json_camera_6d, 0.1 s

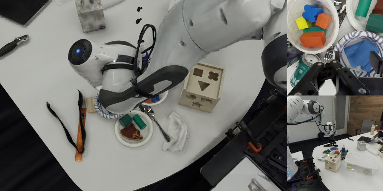R -86 -3 887, 20 30 93, -59 80 -12, 55. Camera 918, 0 -45 -89
{"arm": {"position": [-0.086, -0.003, 0.887], "rotation": [0.779, 0.528, -0.339, -0.593, 0.795, -0.124], "gripper": 0.055}}

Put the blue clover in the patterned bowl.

{"arm": {"position": [-0.060, -0.013, 0.877], "rotation": [0.886, 0.315, -0.341, -0.393, 0.899, -0.191], "gripper": 0.056}}
